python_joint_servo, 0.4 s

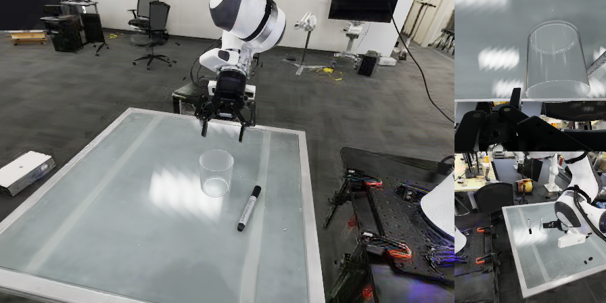R joints -24 30 4 -113 44 115 -140, 550 -39 112, -1 70 -71, -100 -1 1, 88. Camera 447 468 458, 14 -79 -59, -98 -21 5
arm.servo_j([-0.415, 0.518, 0.074, -1.967, 0.766, 2.010, -2.448])
arm.gripper.move(0.088)

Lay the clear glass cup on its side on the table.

arm.servo_j([-0.415, 0.509, 0.075, -1.972, 0.775, 2.004, -2.456])
